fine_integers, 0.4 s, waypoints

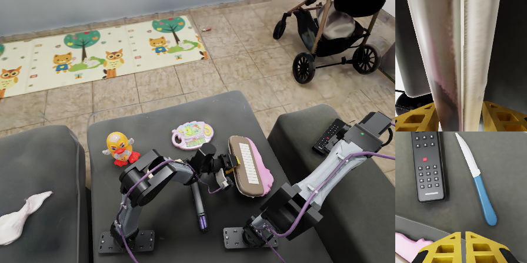R 211 -507 278, 29 -40 -87, -80 -60 1, 0. L 269 -198 76, 15 -91 -39, -8 38 -92, 35. Camera -109 -17 935, 54 -3 -84, -3 -100 1
21078,-50730,27772,25343,-12637,6535,0,26874,-19771,7563,-2298,25420,-16963,3465

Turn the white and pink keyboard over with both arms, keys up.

21062,-50774,27744,25445,-12566,6425,0,26934,-19501,6119,-2479,26522,-15169,8780
